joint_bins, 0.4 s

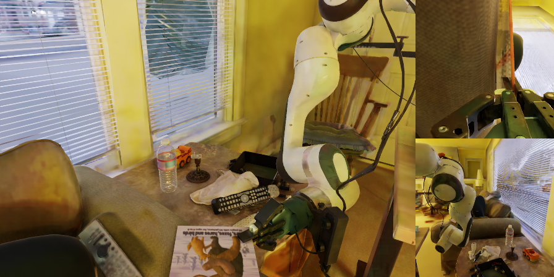R joints -13 81 28 -120 116 108 -119, 369 420 149, 42 91 3, -3 -2 100, 5. Camera 203 788 544, 52 -75 -40, -83 -56 -1

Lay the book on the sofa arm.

131 128 126 129 129 125 128 64
